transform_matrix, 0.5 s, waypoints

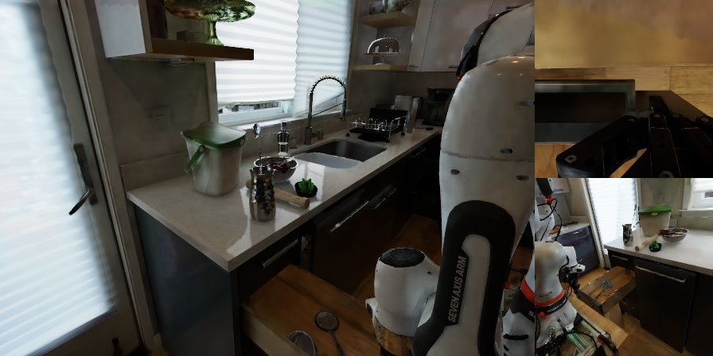R 184 236 -197, -17 1 -99, 1 100 1, 1. Camera 170 666 428, 62 -70 -36, -75 -66 1
matrix: -0.986 0.011 -0.168 0.184 0.009 1.000 0.010 0.236 0.168 0.008 -0.986 -0.197; gripper: 0.001

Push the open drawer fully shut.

matrix: -0.989 0.007 0.149 0.341 0.007 1.000 -0.002 0.236 -0.149 -0.001 -0.989 -0.212; gripper: 0.000
